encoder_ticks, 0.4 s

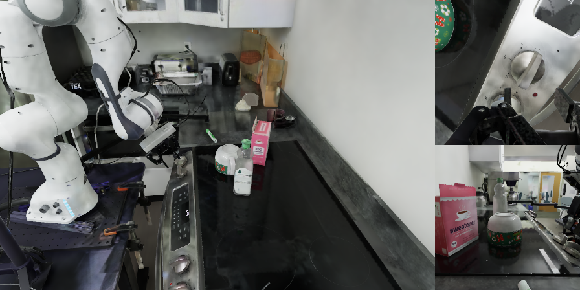R joints -35 5 57 -159 -120 166 23, 331 174 41, 45 1 -90, -81 -42 -41, 55. Camera 431 -717 686, 8 84 -54, 100 -10 0
1651,2103,2699,236,683,3934,2315,55

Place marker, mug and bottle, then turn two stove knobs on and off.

1730,2108,2705,253,826,3890,1761,57
